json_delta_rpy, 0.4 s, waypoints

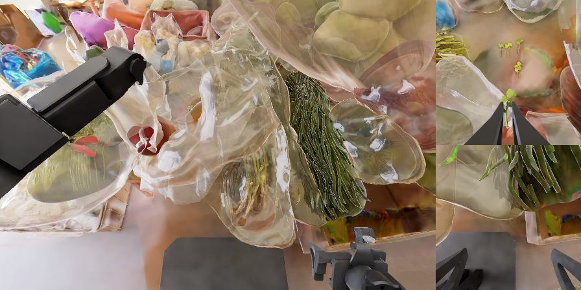R 237 -251 35, 61 0 -80, 0 -100 0, 99. L 655 189 138, 42 -23 -88, -48 -88 0, 10. Base. Camera 219 26 566, 50 0 -87, 0 -100 0

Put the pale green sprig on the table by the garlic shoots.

{"right": {"position": {"x": 0.0, "y": -0.1, "z": 0.1}}, "left": {"position": {"x": 42.6, "y": -33.1, "z": -80.8}, "rotation": {"roll": -1.0, "pitch": -0.4, "yaw": -0.7}, "grip": 0.09}, "base": {"forward": 0.0, "left": 0.0, "turn_left": -0.1}}
